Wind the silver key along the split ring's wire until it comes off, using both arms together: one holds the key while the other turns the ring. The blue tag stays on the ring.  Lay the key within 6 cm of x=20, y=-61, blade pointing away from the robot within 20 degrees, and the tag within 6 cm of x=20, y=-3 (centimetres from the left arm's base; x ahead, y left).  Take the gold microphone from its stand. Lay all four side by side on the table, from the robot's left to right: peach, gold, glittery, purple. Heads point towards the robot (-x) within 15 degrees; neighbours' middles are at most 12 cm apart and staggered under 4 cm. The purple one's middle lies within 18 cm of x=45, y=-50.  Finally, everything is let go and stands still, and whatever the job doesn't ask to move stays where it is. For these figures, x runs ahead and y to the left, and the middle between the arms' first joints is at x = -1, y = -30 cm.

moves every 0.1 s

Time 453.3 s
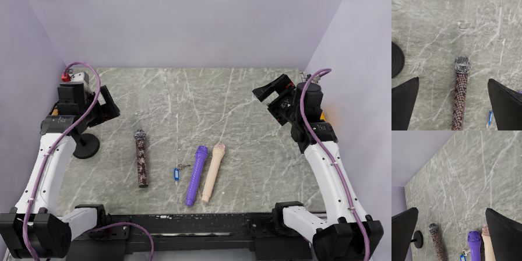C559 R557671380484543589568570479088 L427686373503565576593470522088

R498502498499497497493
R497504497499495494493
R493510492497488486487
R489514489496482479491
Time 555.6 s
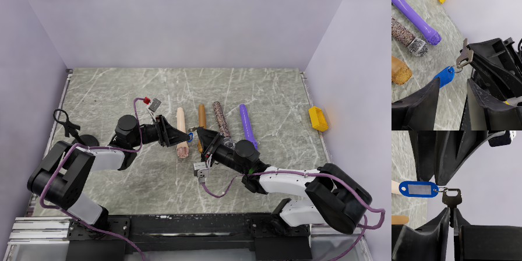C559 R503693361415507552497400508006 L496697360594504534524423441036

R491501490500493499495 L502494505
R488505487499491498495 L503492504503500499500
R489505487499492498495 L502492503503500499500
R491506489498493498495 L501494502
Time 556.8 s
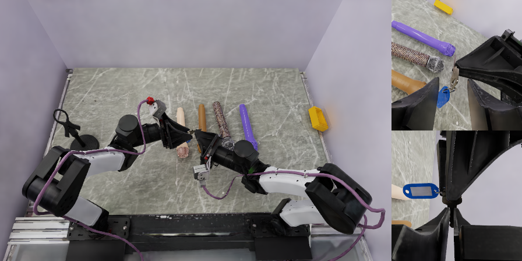C559 R501694358412509546495401509006 L498693360595499532530465411036

R501497501 L497509497551497521500
R501497501 L497510498551497521500
R501497501 L496510499550497521500
R501497501 L496509499548497520500
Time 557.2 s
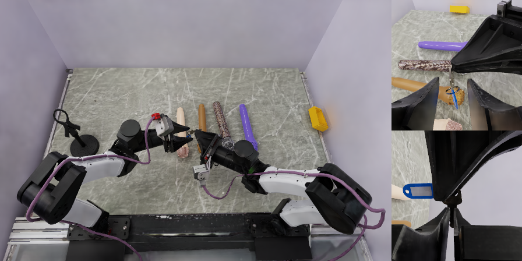C559 R501694358412509546495401509006 L499694359595499532531514406036

R501498501 L495508499542497517500
R501498501 L495507498536497515500
L495506499527497511500
L496504498520497508500
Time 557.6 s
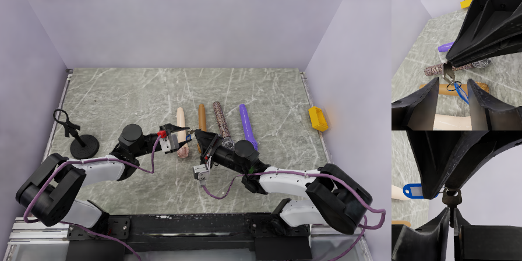C559 R501694358412509546495401509006 L498696359595501532528545415036

L496502498513497505500
L496501497509498503500
L497501497506498502500
L497501496504498501500
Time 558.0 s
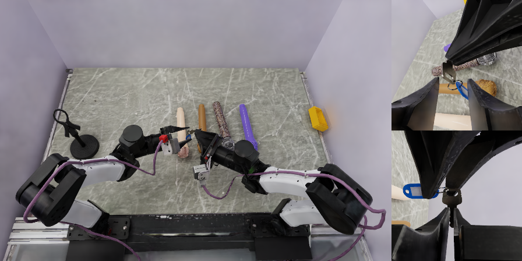C559 R501693358412508546495401509006 L498696360594502533527553420036

L497501496503498501500
L498500496
L498499498
L499500500
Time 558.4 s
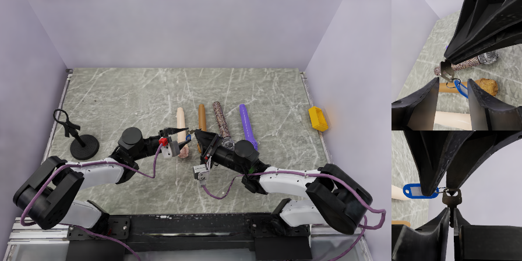C559 R501693358412508546495401509006 L498696359594501534528556422036

hold
hold
hold
L501501500499501500471
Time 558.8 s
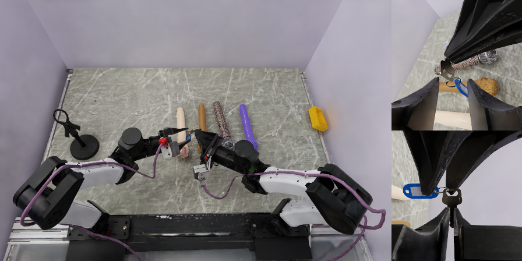C559 R501693358412508546495401509006 L497696359594501534528556422032

L500501500499501500471
L500501500499501500480
L500501500499500500490
L500501501499500500490
